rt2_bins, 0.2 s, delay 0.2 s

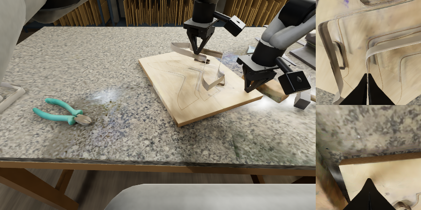R 407 -192 28, 3 0 -100, -26 97 0, 0. L 533 -62 78, 1 -1 -100, -82 57 -1, 1. Base. Camera 66 59 312, 70 1 -72, 0 -100 -1

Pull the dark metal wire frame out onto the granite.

0 129 128 132 128 126 128 255 127 140 127 130 129 128 255 128 128 128
